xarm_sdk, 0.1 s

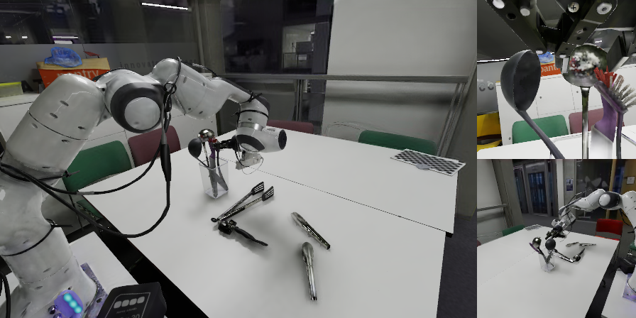R 676 88 265, -1 97 -26, 99 -3 -13, 46. Camera 28 -649 635, 66 63 -42, 67 -74 -6
arm.set_servo_cartesian([676.4, 87.8, 265.1, -153.0, -73.2, 62.5])
arm.set_gripper_position(447)

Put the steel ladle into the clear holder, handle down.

arm.set_servo_cartesian([676.7, 50.4, 322.0, -149.9, -72.1, 61.0])
arm.set_gripper_position(842)
